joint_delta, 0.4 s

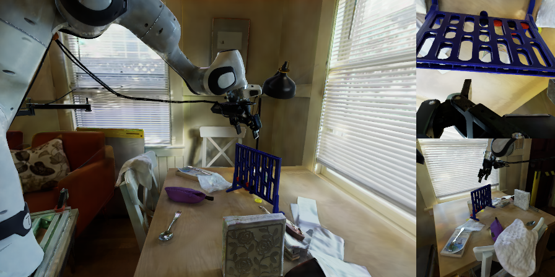R joints 15 27 -2 -96 3 147 -2, 749 183 307, 38 11 -92, -25 97 1, 88. Camera 271 -519 484, 38 90 -22, 92 -39 1

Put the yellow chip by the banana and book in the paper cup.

R504497496501493503505501
